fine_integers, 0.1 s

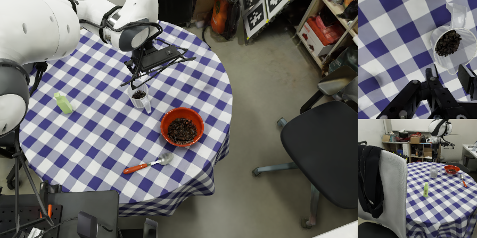R 606 -398 158, -3 12 -99, -50 86 12, 35. Camera 15 -503 931, 46 -2 -89, -5 -100 0
60645,-39846,15783,-8211,30227,1943,3535

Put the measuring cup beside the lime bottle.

60226,-40934,13854,-7787,30658,1594,3600
